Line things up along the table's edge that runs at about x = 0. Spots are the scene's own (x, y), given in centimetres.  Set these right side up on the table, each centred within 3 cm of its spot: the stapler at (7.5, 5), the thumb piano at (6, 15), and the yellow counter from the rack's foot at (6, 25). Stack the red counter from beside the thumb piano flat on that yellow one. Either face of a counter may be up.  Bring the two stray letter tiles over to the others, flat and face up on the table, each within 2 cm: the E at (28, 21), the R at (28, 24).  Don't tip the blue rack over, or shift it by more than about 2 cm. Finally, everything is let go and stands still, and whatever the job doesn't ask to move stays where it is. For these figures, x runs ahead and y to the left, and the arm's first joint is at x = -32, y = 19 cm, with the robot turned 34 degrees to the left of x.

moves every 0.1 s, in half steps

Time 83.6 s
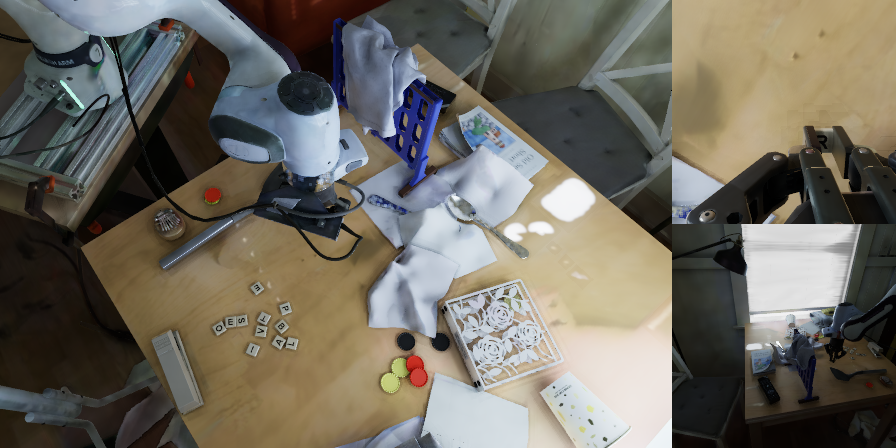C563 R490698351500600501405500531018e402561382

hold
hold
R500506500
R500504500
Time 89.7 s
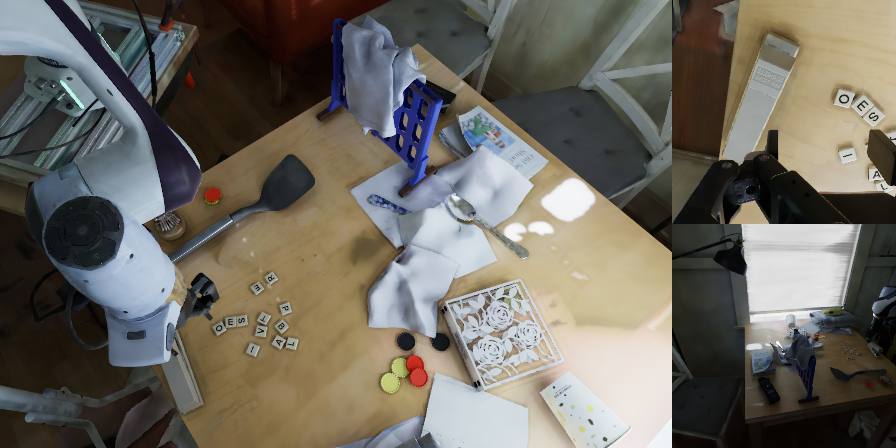C563 R442683292500600497568502574068e389555380

R447478446507580499500
R456482450508564497500
R478492473510540498500
R494500490510522498500e511512492
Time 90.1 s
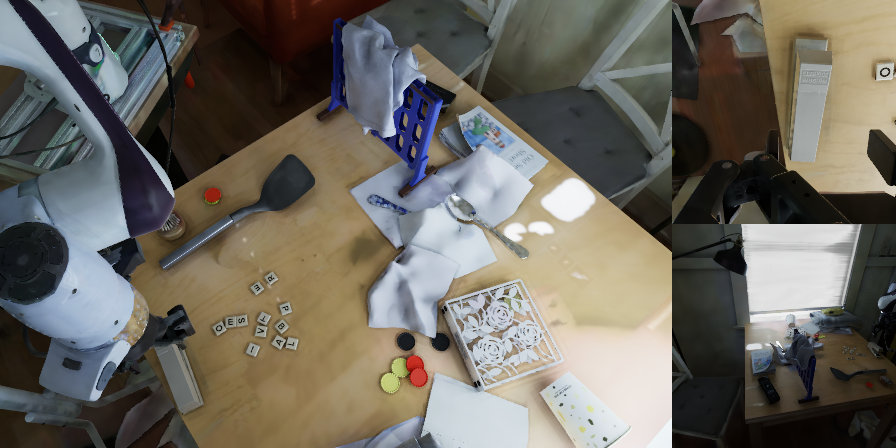C563 R434679283499600496586502550068e388556379

R505504503510512498500
R509506509508506497500
R510504512508504497500
R507502513508504497500
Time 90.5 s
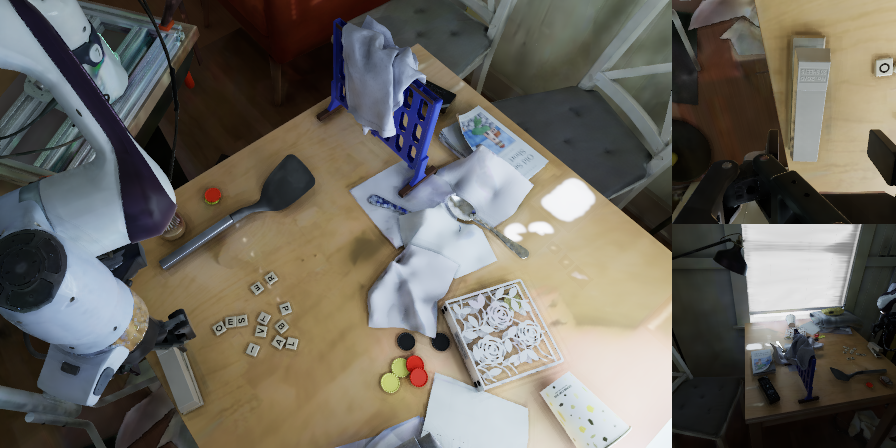C563 R435680283500600498588501548068e389557379

R503502508507502499500
hold
hold
hold
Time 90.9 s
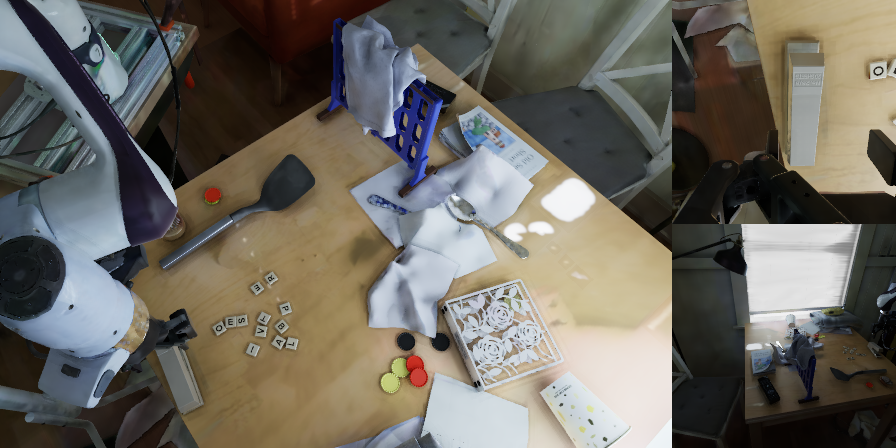C563 R435680284500600500589500546068e389557378

hold
hold
hold
hold
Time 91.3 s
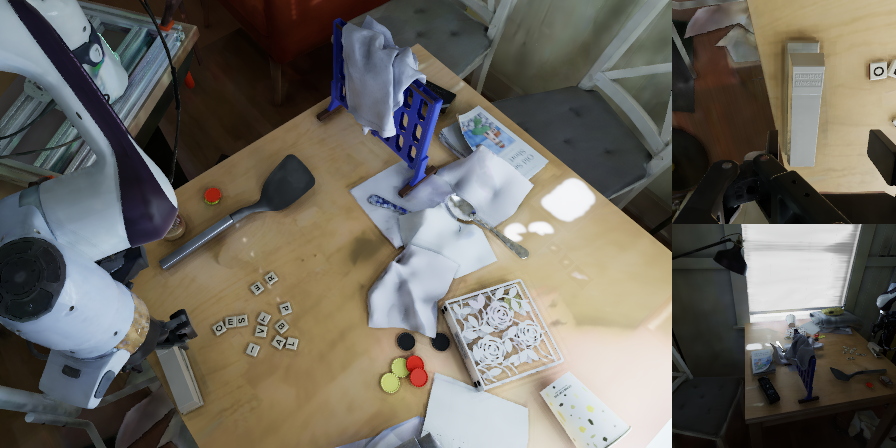C563 R435680284500600500588500547068e389558378

R491520504
R482540509
R482578509500502500500
R486610506
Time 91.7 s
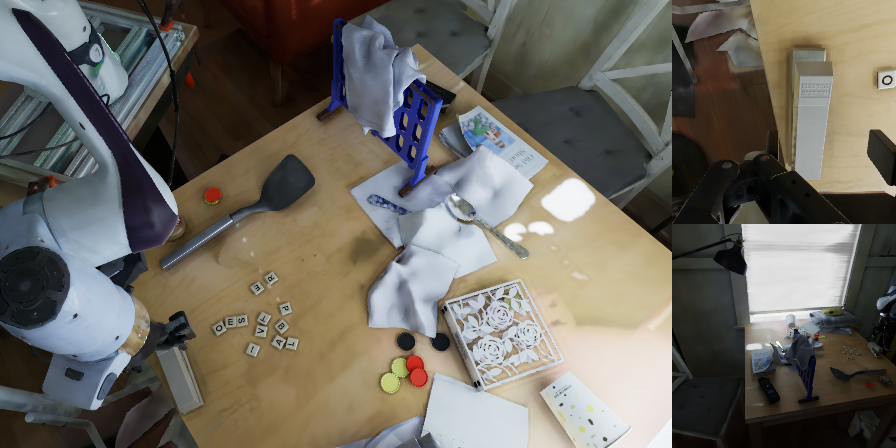C563 R433685285499600502588500547068e390560376

R492616503
R497610501495502497500
R501582498495502497500
R503556495495500497500
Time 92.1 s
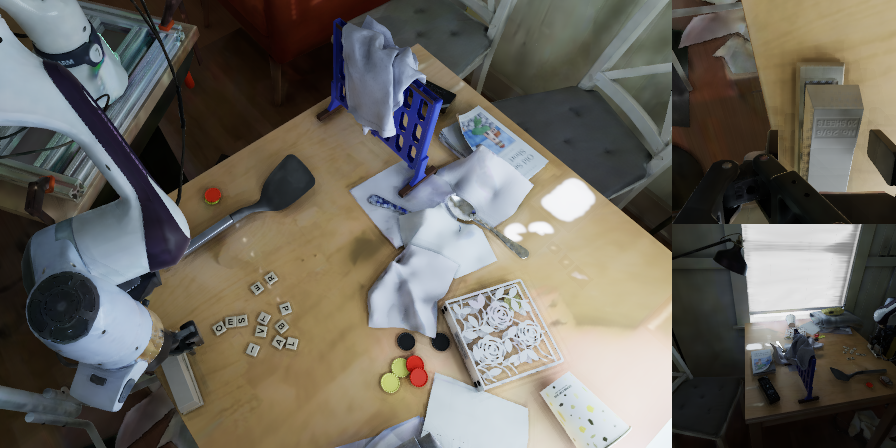C563 R432701286499600503589500546068e392566372

R504532493493500496500
R505518489493500496500
R505512489493500496500
R505510491495500497500
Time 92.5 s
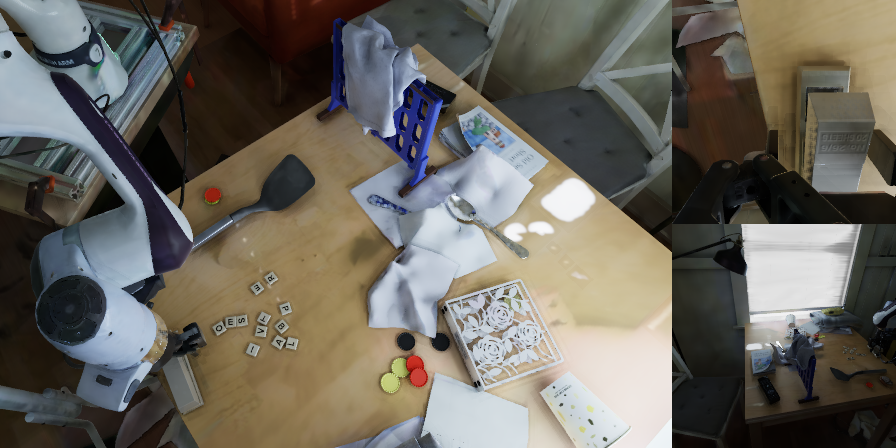C563 R432705286499600503589500546068e392568370

R505510491495500497500
R505510491495500497500
R505508489495500497500
R505506489495500497500
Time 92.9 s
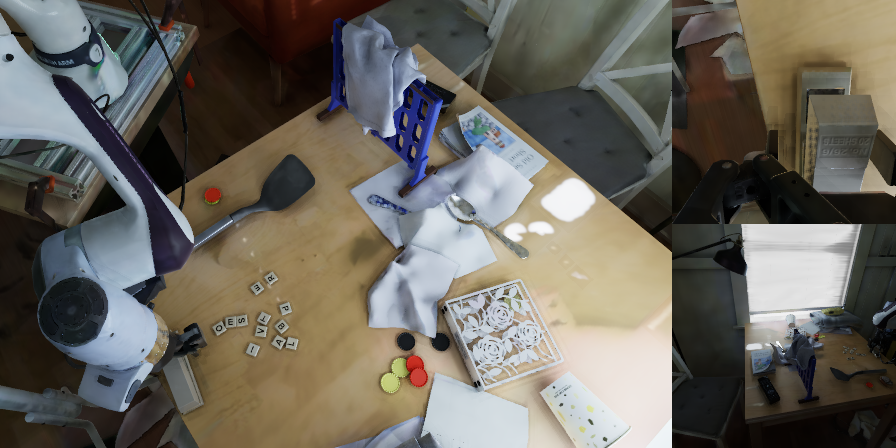C563 R432706286499600503589499546068e392569370

R505506489495500497500
R505504491495500497500
R505504491495500497500
R504504493
